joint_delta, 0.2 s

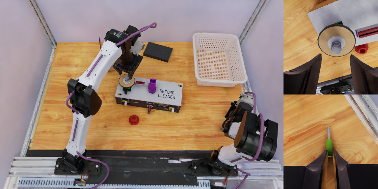R joints -26 85 11 44 2 1, 282 -451 22, 76 -41 -51, -48 -88 0, 10. L joints -29 128 137 -85 0 0, 389 95 190, 21 -11 -97, -48 -88 0, 51. Camera -171 17 974, 50 1 -87, 1 -100 0

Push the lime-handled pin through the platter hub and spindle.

R502446510409505503490 L507484474522511473501
